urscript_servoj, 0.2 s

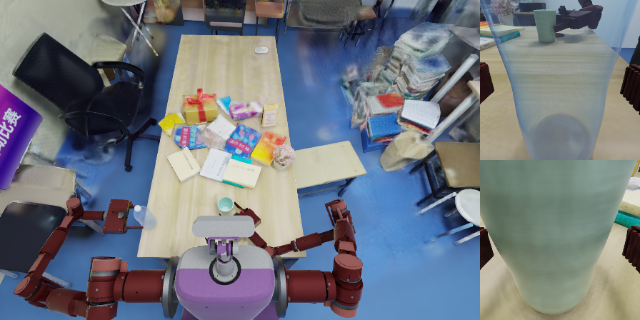R joints -27 71 -24 -102 127 -60 -72, 401 8 53, 75 64 -18, 64 -76 0, 92. L joints 54 31 -57 -72 -145 86 109, 349 433 84, 2 -99 -17, -100 -1 -1, 91. Camera -108 -29 1334, 54 -2 -84, 0 -100 2
servoj([-0.4753, 1.2391, -0.4109, -1.7736, 2.2221, -1.0557, -1.2556]) # right
rq_move(0) # right
servoj([0.9508, 0.5444, -0.9909, -1.2607, -2.5354, 1.4938, 1.9039]) # left
rq_move(2) # left

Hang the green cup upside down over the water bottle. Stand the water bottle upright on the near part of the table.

servoj([-0.4656, 1.2537, -0.3977, -1.7460, 2.2304, -1.0280, -1.2410]) # right
servoj([0.9550, 0.5469, -0.9853, -1.2906, -2.5308, 1.4654, 1.8841]) # left
rq_move(1) # left
